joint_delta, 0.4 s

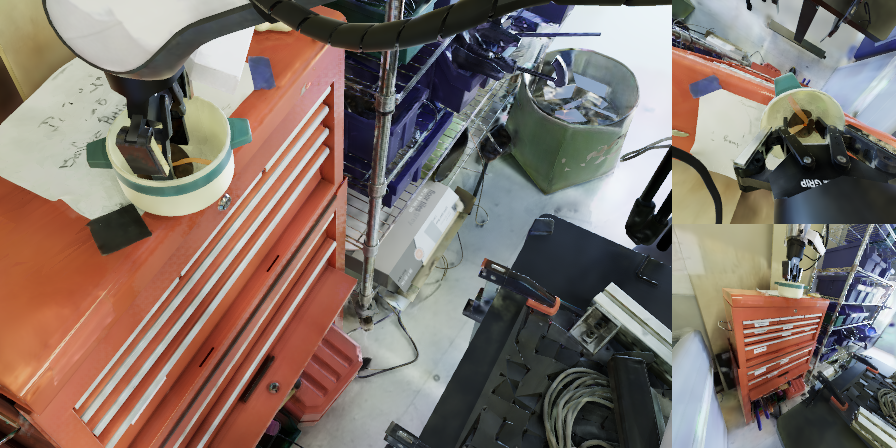R joints 4 24 5 -93 -2 116 -18, 662 98 35, -1 0 -100, -47 88 0, 49. Camera 267 393 544, 33 -50 -80, -84 -55 0

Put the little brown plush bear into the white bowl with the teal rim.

R500497500511500486499501
